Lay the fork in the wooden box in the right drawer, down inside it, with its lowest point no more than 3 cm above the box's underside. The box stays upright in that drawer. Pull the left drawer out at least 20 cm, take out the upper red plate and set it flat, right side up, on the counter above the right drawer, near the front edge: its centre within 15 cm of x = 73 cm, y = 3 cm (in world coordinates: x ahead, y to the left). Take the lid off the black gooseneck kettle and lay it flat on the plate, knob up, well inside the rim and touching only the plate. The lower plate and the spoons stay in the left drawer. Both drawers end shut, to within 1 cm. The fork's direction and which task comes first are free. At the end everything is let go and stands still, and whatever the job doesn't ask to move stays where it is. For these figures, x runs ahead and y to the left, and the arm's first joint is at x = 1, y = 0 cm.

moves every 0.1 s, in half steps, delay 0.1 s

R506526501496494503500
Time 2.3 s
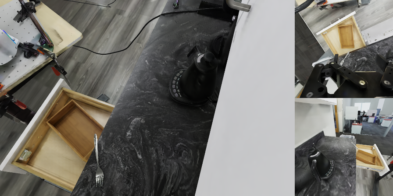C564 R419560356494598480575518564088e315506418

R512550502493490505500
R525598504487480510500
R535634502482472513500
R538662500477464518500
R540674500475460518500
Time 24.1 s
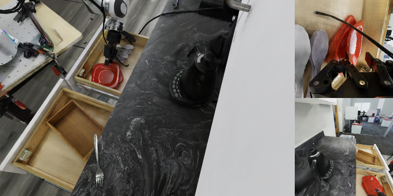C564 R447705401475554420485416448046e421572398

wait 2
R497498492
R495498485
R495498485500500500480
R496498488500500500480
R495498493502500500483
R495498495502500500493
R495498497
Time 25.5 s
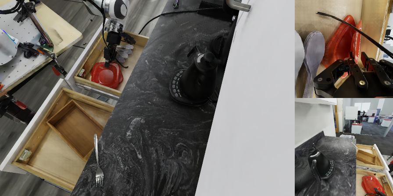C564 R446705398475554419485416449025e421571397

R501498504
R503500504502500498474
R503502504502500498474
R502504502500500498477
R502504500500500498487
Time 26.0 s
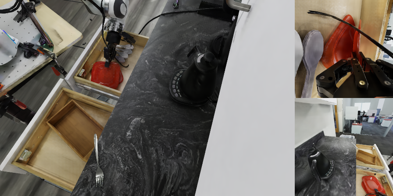C564 R446704399475555420485416447010e421570397

R501502494498500498492
R501500494498500498493
R504486497498500498493
R506470501
R509454505496498501493
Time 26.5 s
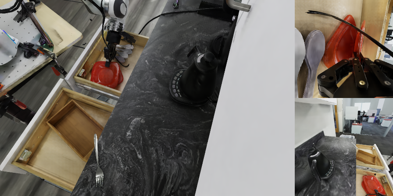C564 R446704399475555420484417447007e421570397

R509440507496496501493
R508418511490490504493
R506404511487484506493
R506404511485482507493
R506410511485480507493
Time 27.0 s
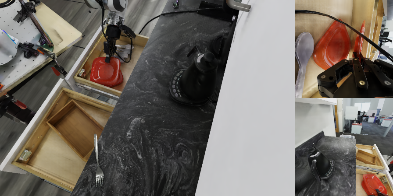C564 R448694400478552417485415450007e420564397

R506436509489484506493
R503460508493488505493
R503478506495492505493
R505486503497494505493
R505488505497496505493
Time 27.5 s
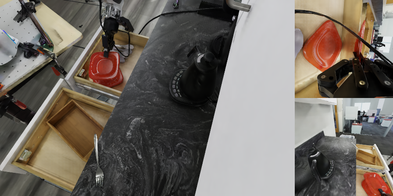C564 R448686400482548414489412453007e418558399

R507488505497496505493
R507490507
R507492507
R507496507
R505500503
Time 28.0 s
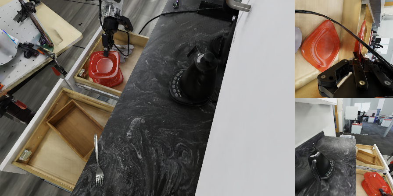C564 R448684401483547413492412454007e418558400

R504502501
R502504500
R500504498
R498506498
R498506498
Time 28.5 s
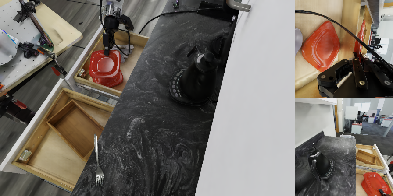C564 R449684401484547413492412454007e418558400

R498506500
R496506503
R496506503
R496504503
R498504502
hold
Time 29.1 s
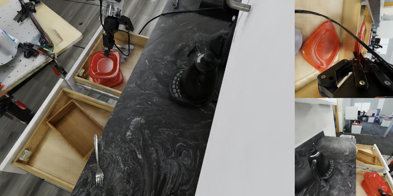C564 R449684401483546413492411454007e418558400

hold
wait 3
R491478483496496501493
R486458464492490501493
R476434429490482500493
R471412399488476500493
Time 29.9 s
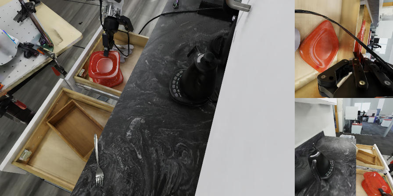C564 R448683399483545412493410456007e418557400

R475410384492472499493
R477416382496474499493
R477426386500474498493
R480438392502474498493
R485444395502472498493
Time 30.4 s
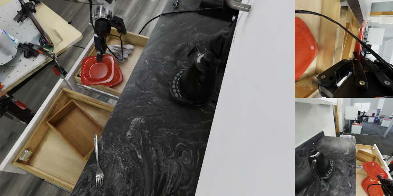C564 R445671382492538408498408462007e414544393

R488446399504472497493
R494450400504472499493
R498452401504472499493
R502454400504472499493
R508460401506476499493
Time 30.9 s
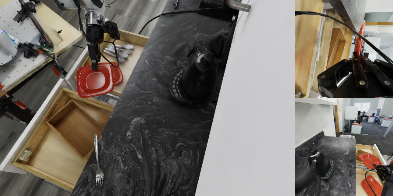C564 R445663364503536407502407464007e407532385

R513464403508478501493
R517468404508480501493
R523472407511482502493
R528478410511482502493
R533482414511484502493
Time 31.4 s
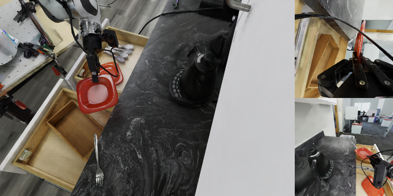C564 R449658346511538408505407462007e401524378

R537486417511484502493
R542490420511484502493
R548494423511484502493
R536498450508486501493
R540500449508486501493
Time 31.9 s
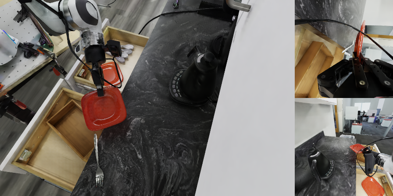C564 R457656329515541410508409460007e397521372

R546502446509486503493
R554504434511486502493
R557504424511486502493
R558508420511486502493
R558514422511486502493
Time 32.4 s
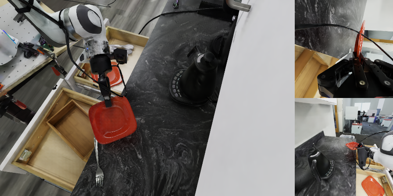C564 R466654317519543412510410458007e395522367

R560518423511486502493
R561522425511486502493e510526462
R561524425511486504493e512530462
R559534426511484504493
R559542428511484502493
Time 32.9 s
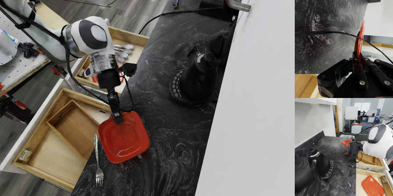C564 R477653302523546414512411455007e396525361

R554550431511484502493
R548566433511486502493
R542580436511486504493
R535576452509486503493
R525574468509488503493
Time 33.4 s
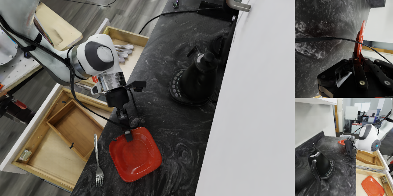C564 R485660289527549417516413453007e399532354

R517570481509488503493
R511562494509490503514
R506554501511492502500
R503544506519492505521
R501536506526492508512
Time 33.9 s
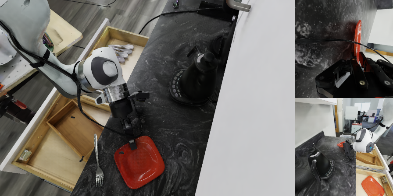C564 R488669285528551419518414452019e402540350

R493526519524494508507
R481518533521496507500
R476512551517498505500
R470506564517498505500
R461480573524500508500
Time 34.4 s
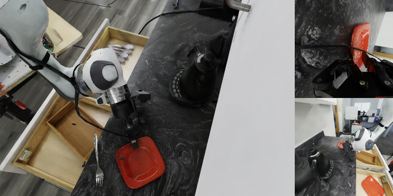C564 R488672288528559424521419445029e401540349

R454454578530502511500
R451434575532504511500
R449424571532502511500
R452446552524500508500
R455470536515498506500
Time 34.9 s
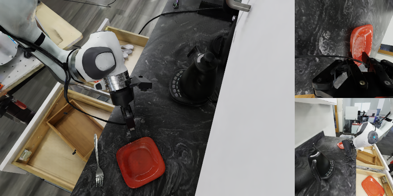C564 R487664298523570433522429434029e397532351

R459492525511498504500
R463506522509498505500
R469508521509498505500
R473504519509498503500
R478500514506498501500
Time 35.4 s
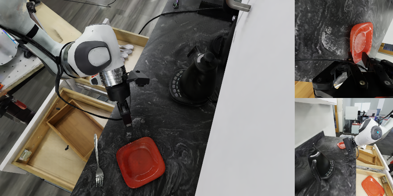C564 R483662301522573435524431431029e394528352

R485496508
R492494503
R498496502
hold
R504502499
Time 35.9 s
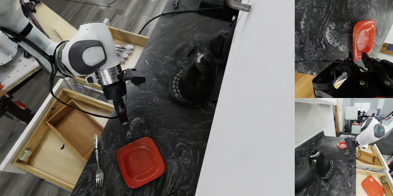C564 R481662302522574437524433430029e392526352

R504502499
R504502497
R504502497
R504502497
R504502497
R504502497
R504502497
R504502497
R504502497
R504502497
R504502497
R504504497
R504504497
R501502496503508495500
R499500494507516491500
R495496493514528484500
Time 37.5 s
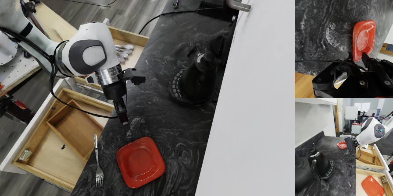C564 R481662302522574437523433429029e392526352

R490494489520540476500
R484490488529556467500
R482486489536566460500
R477480485543580451500
R475472484548590444500
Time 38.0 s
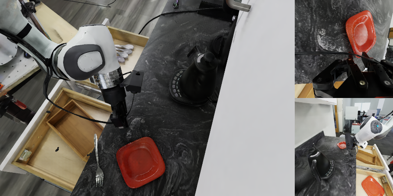C564 R479661299518579441489442419029e390526350

R471468482551600437500
R469466483554606432500
R466470487551616437500
R462474492548622446500
R463478498545626454500
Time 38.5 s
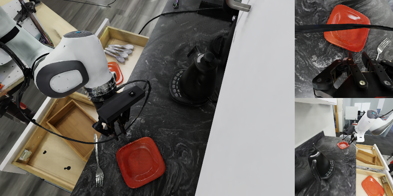C564 R475658293517588455424483438029e384524345

R466480503544628456500
R464482502544630458500
R459482497545632462500
R456484493541634465500
R456486491538634470500
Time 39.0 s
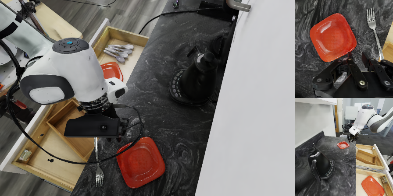C564 R472656289513594469403518514029e381523343

R456488493535638476500
R459490495533638480500
R465490494532640485500
R468490489530640485500
R469492487528640487500
